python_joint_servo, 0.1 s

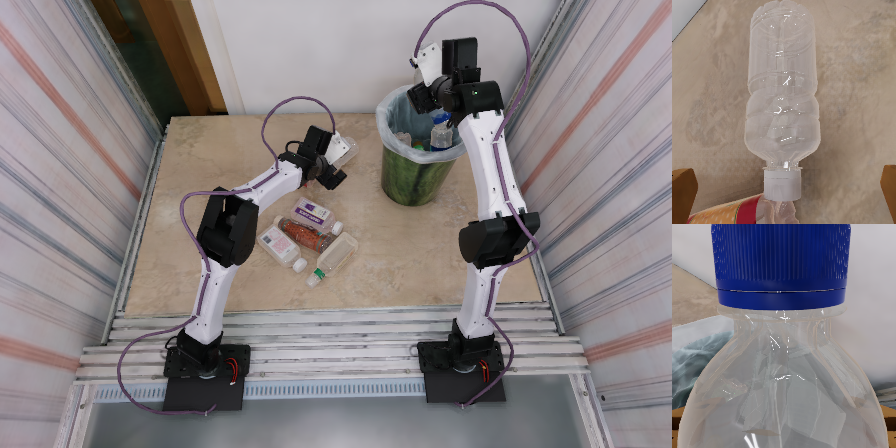R joints 9 117 137 -55 3 -26, 540 -229 362, 81 8 -58, 35 -86 37, 57. L joints -30 132 107 -22 -6 21, 534 16 94, 64 -24 -73, -65 -68 -34, 92. Camera -161 -1 969, 49 -1 -87, -2 -100 0
right.servo_j([0.160, 2.038, 2.390, -0.966, 0.047, -0.448])
right.gripper.move(0.057)
left.servo_j([-0.525, 2.308, 1.861, -0.380, -0.102, 0.375])
left.gripper.move(0.092)

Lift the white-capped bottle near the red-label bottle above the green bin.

right.servo_j([0.151, 2.093, 2.407, -1.004, 0.011, -0.435])
right.gripper.move(0.016)
left.servo_j([-0.508, 2.404, 1.972, -0.368, -0.076, 0.394])
left.gripper.move(0.093)
